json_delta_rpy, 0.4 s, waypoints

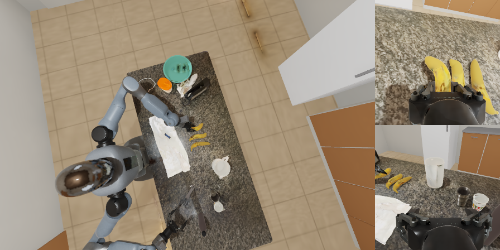R 301 -442 247, 75 32 -57, 39 -92 0, 103. L 573 109 63, 52 -32 -79, -17 -95 27, 34. Camera 476 8 1329, 3 12 -99, 96 -29 0

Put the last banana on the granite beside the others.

{"left": {"position": {"x": 1.2, "y": 1.1, "z": -15.4}, "rotation": {"roll": 0.1, "pitch": -0.2, "yaw": 0.3}, "grip": 0.28}}
